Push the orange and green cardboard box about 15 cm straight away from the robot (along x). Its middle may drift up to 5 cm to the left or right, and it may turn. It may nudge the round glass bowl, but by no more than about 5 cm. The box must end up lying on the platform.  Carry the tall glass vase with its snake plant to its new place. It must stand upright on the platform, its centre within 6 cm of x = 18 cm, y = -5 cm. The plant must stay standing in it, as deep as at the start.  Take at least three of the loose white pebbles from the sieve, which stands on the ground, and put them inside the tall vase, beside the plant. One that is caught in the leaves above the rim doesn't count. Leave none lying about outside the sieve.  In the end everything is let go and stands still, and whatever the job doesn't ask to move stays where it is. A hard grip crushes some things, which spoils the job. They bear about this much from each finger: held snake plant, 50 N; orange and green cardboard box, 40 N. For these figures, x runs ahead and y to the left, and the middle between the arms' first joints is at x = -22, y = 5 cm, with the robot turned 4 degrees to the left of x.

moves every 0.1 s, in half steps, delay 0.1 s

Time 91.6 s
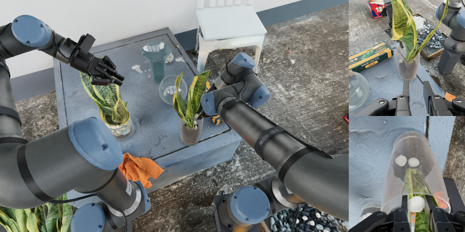C557 R519696377452586484531500405024 L446642384579560487485499401020

R494514497500500500514
R497506497500500500508
R501502499500500500508
hold
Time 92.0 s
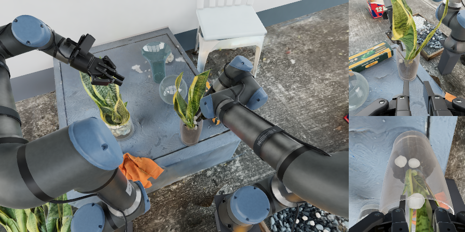C557 R518697376452586484531500405031 L446642384579560487485499401020

hold
hold
hold
hold
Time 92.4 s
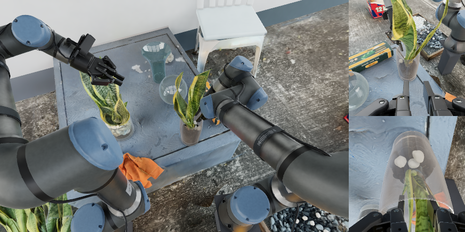C557 R518697376452586484531500405032 L446642384579560487485499401020

R506486503
R510474504
R525444506
R535426505
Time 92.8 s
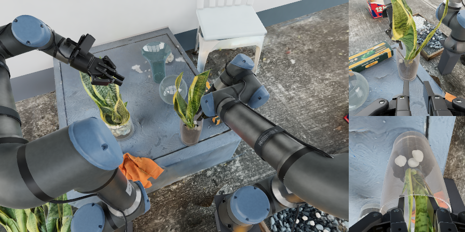C557 R520695376452586484531500405032 L446642384579560487485499401020

R556432483500500500514
R567454460500500500514
R587474452500500500520
R597480460500500500509
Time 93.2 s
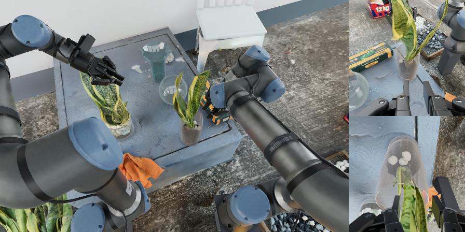C557 R530684373452586484531500405044 L446642384579560487485499401020

R581490478500500500506
R555492491
R523496500
R508498500
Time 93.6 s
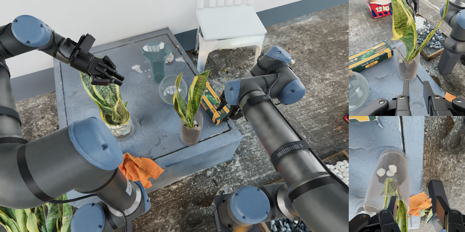C557 R543682368452586484531500405052 L446642384579560487485499401020

hold
hold
hold
hold
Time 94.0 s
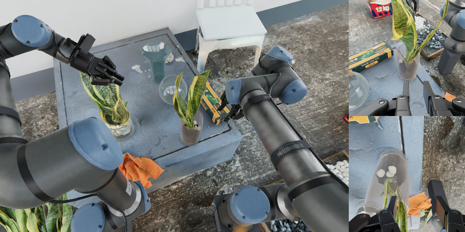C557 R544682368452586484531500405052 L446642384579560487485499401020

hold
hold
hold
hold
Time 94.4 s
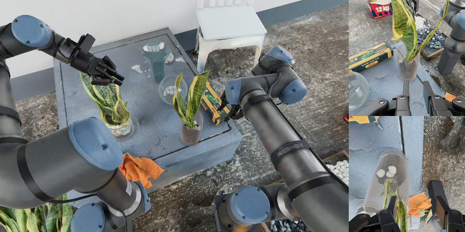C557 R544682368452586484531500405052 L446642384579560487485499401020

hold
hold
hold
hold
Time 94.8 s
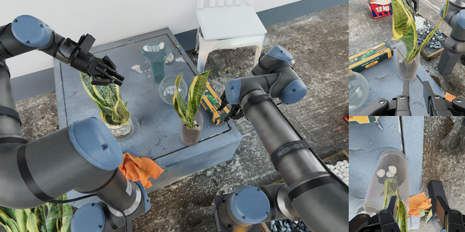C557 R544682368452586484531500405052 L446642384579560487485499401020

done
